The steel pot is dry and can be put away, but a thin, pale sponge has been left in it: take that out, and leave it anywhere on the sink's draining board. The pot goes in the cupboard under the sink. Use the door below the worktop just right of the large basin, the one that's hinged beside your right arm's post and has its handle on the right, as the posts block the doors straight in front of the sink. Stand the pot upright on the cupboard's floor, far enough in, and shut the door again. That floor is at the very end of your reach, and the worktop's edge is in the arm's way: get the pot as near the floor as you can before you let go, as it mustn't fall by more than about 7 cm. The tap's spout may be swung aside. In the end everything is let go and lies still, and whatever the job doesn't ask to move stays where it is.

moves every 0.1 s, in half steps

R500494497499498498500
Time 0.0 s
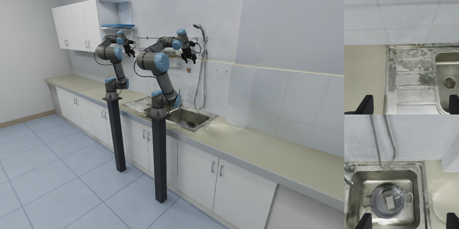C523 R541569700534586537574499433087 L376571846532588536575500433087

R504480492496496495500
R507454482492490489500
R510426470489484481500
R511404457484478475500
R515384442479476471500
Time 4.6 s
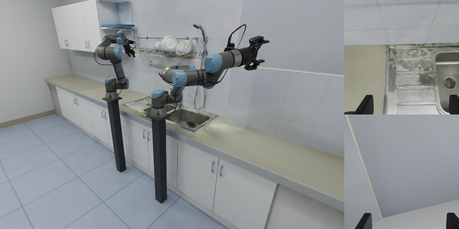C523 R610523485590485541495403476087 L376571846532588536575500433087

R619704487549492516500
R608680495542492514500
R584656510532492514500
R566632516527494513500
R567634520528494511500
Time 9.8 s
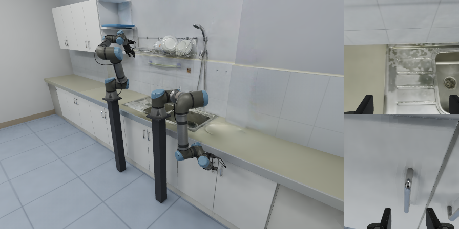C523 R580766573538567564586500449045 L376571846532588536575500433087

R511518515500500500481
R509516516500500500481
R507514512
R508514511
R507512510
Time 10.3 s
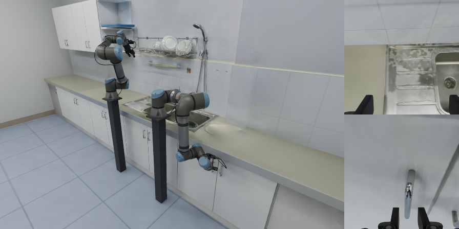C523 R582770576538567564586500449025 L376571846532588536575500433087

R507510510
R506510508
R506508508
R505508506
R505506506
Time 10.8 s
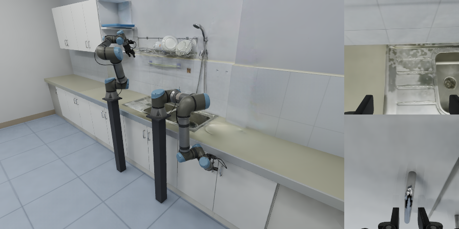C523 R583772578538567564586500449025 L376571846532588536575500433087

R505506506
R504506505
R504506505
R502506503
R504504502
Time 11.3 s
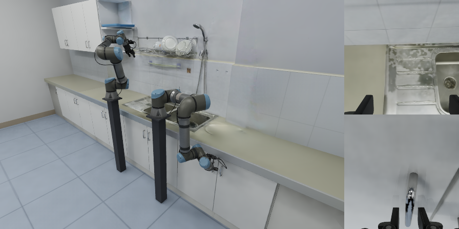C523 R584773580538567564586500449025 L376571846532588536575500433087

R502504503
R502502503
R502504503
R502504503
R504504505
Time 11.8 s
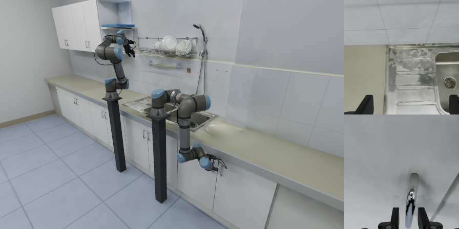C523 R584774580538567564586500449025 L376571846532588536575500433087

R504504502
R502504503
R502504503
R502502503
R502502503
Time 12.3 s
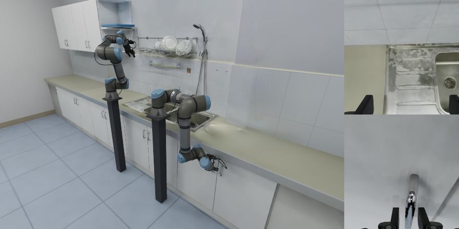C523 R585775581538567564586500449025 L376571846532588536575500433087

hold
R500500500500500500474
R502500499500500500474
R502500499500500500474
R500500500500500500490
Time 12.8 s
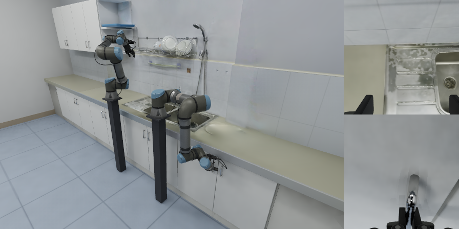C523 R585775581538567564586500449010 L376571846532588536575500433087

R500500500500500500490
R500500500500500500490
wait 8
R491500492500504500490
R483500483500508500490
R477500475500510500490
R475500476500510500490
R475500476500508500490
R474500475500510500490
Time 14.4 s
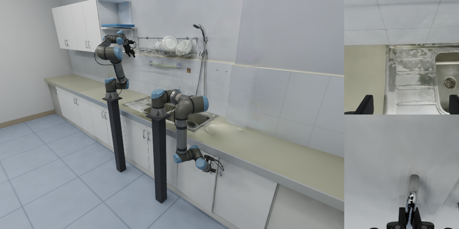C523 R580775576542567561582500443010 L376571846532588536575500433087

R475500476500508500490
R478500477500510500490
R476500478500508500490
R475500479500510500490
R473500477500510500490
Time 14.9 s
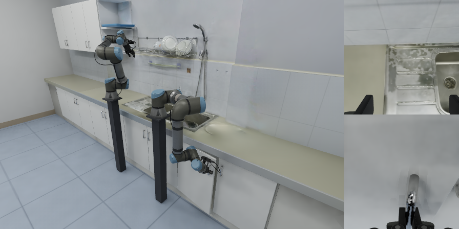C523 R574775572547567558578500437010 L376571846532588536575500433087

R473500477498510501490
R472500479500510500490
R472500479500508500490
R472500479500508500490
R476500481500508500490
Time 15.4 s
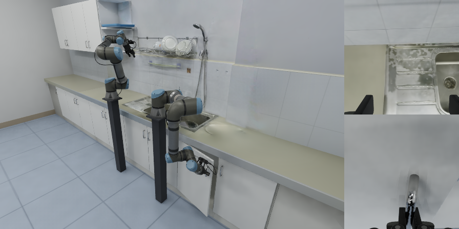C523 R569775567550566555574501432010 L376571846532588536575500433087

R473500480498510501490
R471500481498510501490
R470500480498510501490
R470500480500510500490
R470500480500510500490
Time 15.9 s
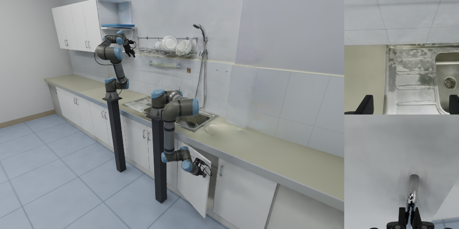C523 R562775563554567551568501427010 L376571846532588536575500433087

R470500483500510500490
R471500481500508500490
R473500483500508500490
R471500484500508500490
R470500483497510500490
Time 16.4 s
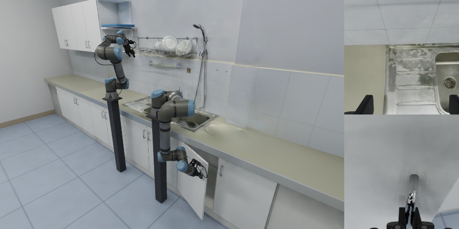C523 R556775560558567547563501422010 L376571846532588536575500433087

R468500484499510498490
R468500484499510498490
R469500485500510500490
R469500485500510500490
R469500485500510500490
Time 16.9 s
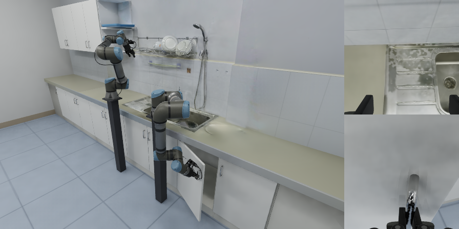C523 R549775557561567542557500418010 L376571846532588536575500433087

R469500485500508500490
R469500485498508501490
R469500488498508501490
R466500488498510501490
R466500488500510500490
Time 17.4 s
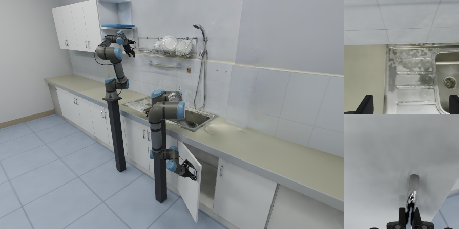C523 R542775554564567538551500414010 L376571846532588536575500433087

R466500488500510500490
R467500489500510500490
R467500489500510500490
R469500488500508500490
R468500491500508500490
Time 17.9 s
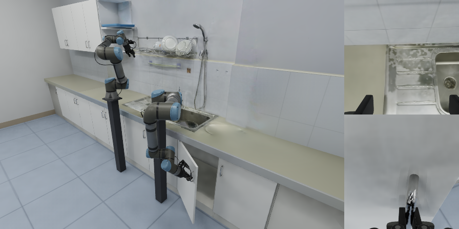C523 R535775552566567534545501410010 L376571846532588536575500433087

R468500491500508500490
R466500490498510501490
R467500492498510501490
R466500490498510501490
R467500492499510498490
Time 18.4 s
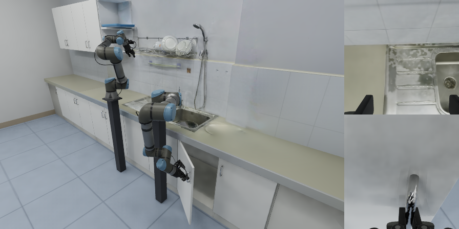C523 R528775550568567528538501407010 L376571846532588536575500433087

R465500493499510498490
R467500492499508498490
R468500494500508500490
R466500495500508500490
R464500494498510501490
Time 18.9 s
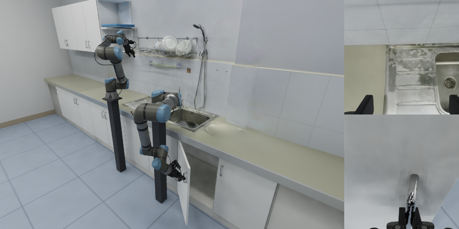C523 R522775549571567524532500405010 L376571846532588536575500433087

R465500496498510501490
R466500495500510500490
R465500496500510500490
R465500496500510500490
R466500495498508501490
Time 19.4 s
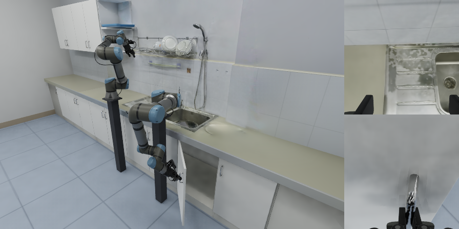C523 R513775549572567518524500403010 L376571846532588536575500433087

R468500496500508500490
R466500498500508500490
R464500499500510500490
R464500499498510501490
R466500500498510501490
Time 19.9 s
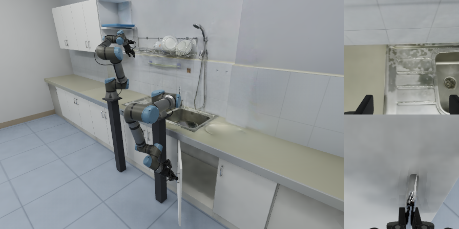C523 R506775549573567513517501401010 L376571846532588536575500433087

R466500500498510501490
R466500500500510500490
R467500499500508500490
R466500500500508500490
R467500502500508500490
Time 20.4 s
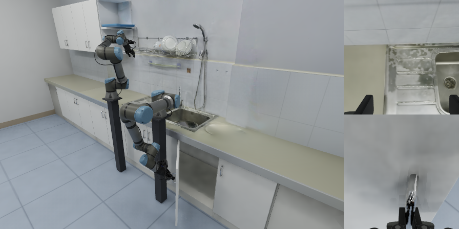C523 R499775549574567508510501401010 L376571846532588536575500433087

R464500502498510501490
R465500503498510501490
R465500503498510501490
R465500503500510500490
R465500503500510500490
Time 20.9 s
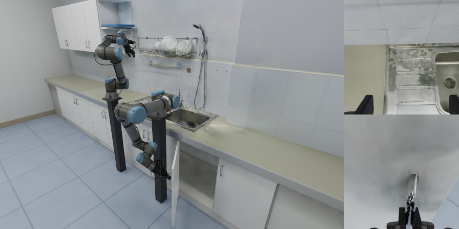C523 R492775551574567502503501400010 L376571846532588536575500433087

R465500503500510500490
R466500505498508501490
R466500505498508501490
R465500506498508501490
R466500508500510500490
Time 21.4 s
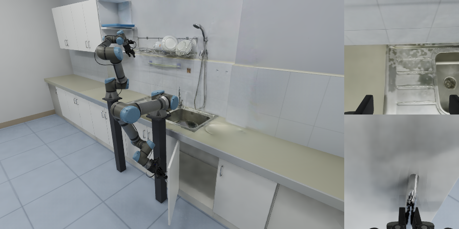C523 R484775552574567497496501400010 L376571846532588536575500433087

R466500508500510500490
R466500508500510500490
R466500508498510501490
R468500506498510501490
R469500508498508501490
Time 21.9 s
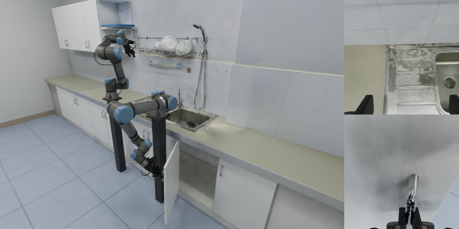C523 R477775554574567492488500401010 L376571846532588536575500433087

R467500509500508500490
R465500510500510500490
R465500510500510500490
R467500512498510501490
R467500512498508501490
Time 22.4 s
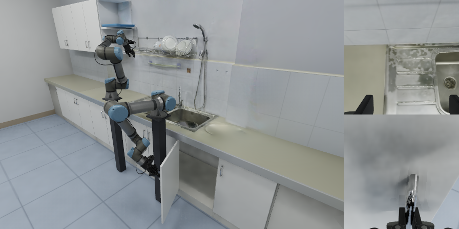C523 R470775557573567486481501402010 L376571846532588536575500433087

R467500512498510501490
R468500511500508500490
R468500511500510500490
R469500513500510500490
R468500514498510501490
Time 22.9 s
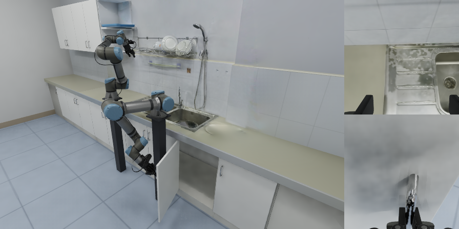C523 R464775560572567481474501403010 L376571846532588536575500433087

R468500514498510501490
R469500515498508501490
R469500515500510500490
R469500515500508500490
R469500515500510500490
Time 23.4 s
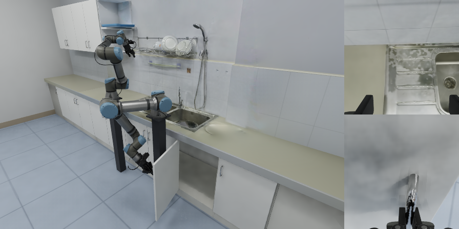C523 R458775564571567476467501405010 L376571846532588536575500433087

R469500515500508500490
R469500518498510501490
R470500517498510501490
R469500518498510501490
R471500519500510500490
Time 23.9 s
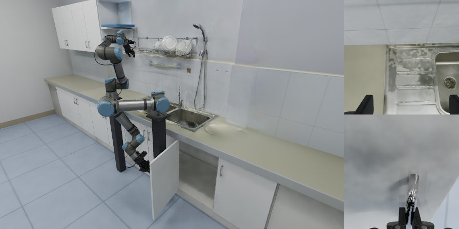C523 R451775568569567471461500408010 L376571846532588536575500433087

R470500520500510500490
R470500520501510502490
R471500519501508502490
R481500511500504500540
R491500504498502501540
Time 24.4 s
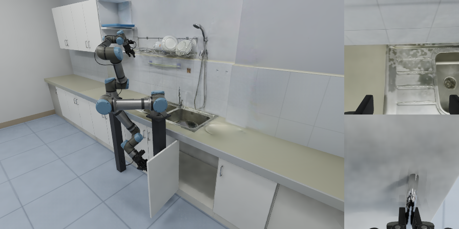C523 R446775571567567467455501411015 L376571846532588536575500433087

R496500498498500501540
R497498500500500500530
R500498500500500500517
hold
hold
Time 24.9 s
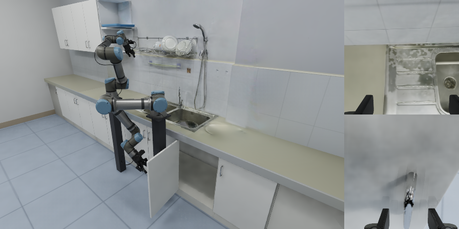C523 R446775571566567467455500411049 L376571846532588536575500433087

hold
hold
hold
hold
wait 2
R497490502500500500520
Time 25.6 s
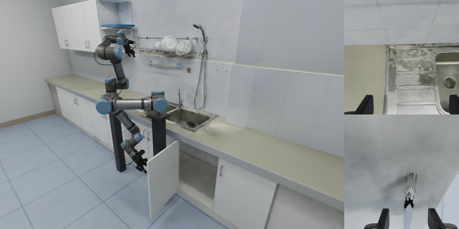C523 R446774571566567466455500411050 L376571846532588536575500433087

R492478503500500500520
R489468505500500500520
R488468507500500500507
R488470507
R486470505
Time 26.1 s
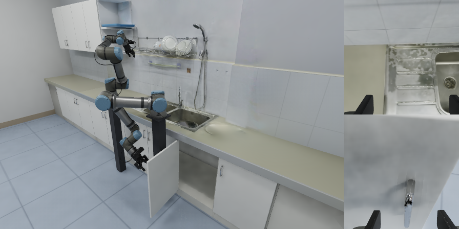C523 R444768572566567466455500411069 L376571846532588536575500433087

R486468505
R488468507
R489476505
R495488504
R498496501
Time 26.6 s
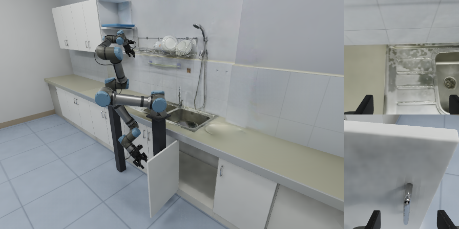C523 R442763573566567466455500411069 L376571846532588536575500433087

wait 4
R496496501501498502500
R487486499504490502500
R479470498505480504500
R468452494508470504500
R460432490509462508500
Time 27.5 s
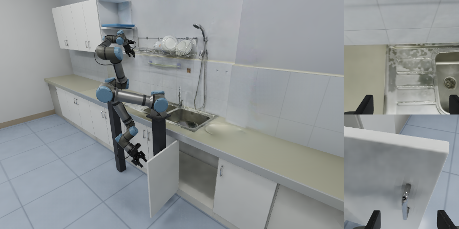C523 R438757573568569478467502406069 L376571846532588536575500433087

R455408483510454510500
R459384475511448512500
R466362468512444513500
R479340461512440516500
R493322460512438516500
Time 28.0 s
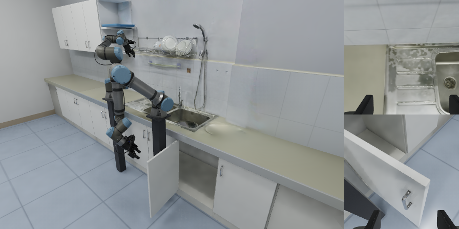C523 R431728567563576513508510401069 L376571846532588536575500433087

R510308463510438517500
R526304471510438517500
R540302480509440518500
R548312492507444517500
R554326503506452515500
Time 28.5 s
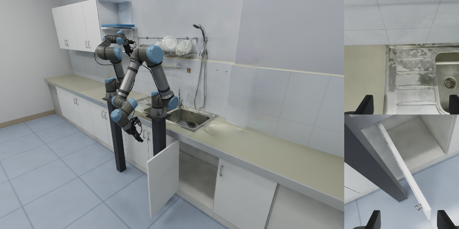C523 R439685562539581543549521415069 L376571846532588536575500433087

R551348512505458514500
R546374516504464512500
R535406517503472510500
R523442511500482507500
R508474504500494503500
